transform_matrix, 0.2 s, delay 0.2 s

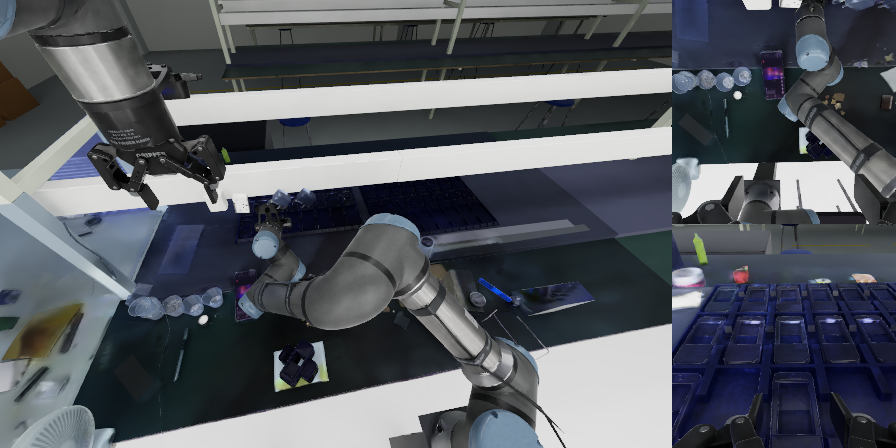R 781 133 49, 85 -1 -53, -1 -100 0, 58. L 377 190 518, -1 0 -100, -1 -100 0, 88. Camera 54 0 786, 67 -11 -74, -16 -99 0
right matrix: 0.528 -0.006 0.849 0.781 -0.001 -1.000 -0.006 0.133 0.849 0.002 -0.528 0.049; gripper: 0.058
left matrix: 1.000 -0.005 -0.006 0.377 -0.005 -1.000 0.001 0.190 -0.006 -0.001 -1.000 0.518; gripper: 0.088

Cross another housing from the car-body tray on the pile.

right matrix: 0.527 0.004 0.850 0.795 -0.003 -1.000 0.006 0.133 0.850 -0.006 -0.527 0.032
left matrix: 1.000 -0.004 -0.006 0.377 -0.004 -1.000 0.000 0.190 -0.006 0.000 -1.000 0.518
